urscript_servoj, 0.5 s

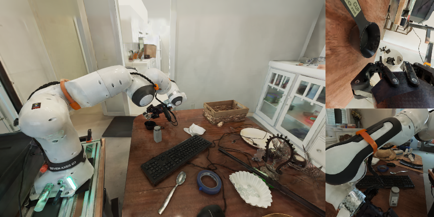R joints 13 73 27 -58 14 77 -64, 399 404 90, -90 16 -41, -44 -17 88, 49. Camera 238 -499 609, 28 85 -45, 95 -32 -1
servoj([0.2256, 1.2773, 0.4730, -1.0084, 0.2496, 1.3515, -1.1151])
rq_move(113)

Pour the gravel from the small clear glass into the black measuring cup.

servoj([0.1767, 1.2485, 0.5237, -1.0855, 0.1914, 1.4002, -1.4145])
rq_move(228)
